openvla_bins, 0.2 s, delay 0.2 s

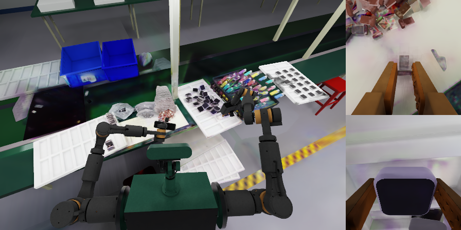R 421 -4 1219, -4 53 85, -93 28 -22, 47. L -44 78 1169, 7 4 100, 99 15 -8, 12. Camera 1001, 0 -62 -79

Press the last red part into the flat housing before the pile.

125 125 120 129 116 108 125 126 125 121 132 135 151 0
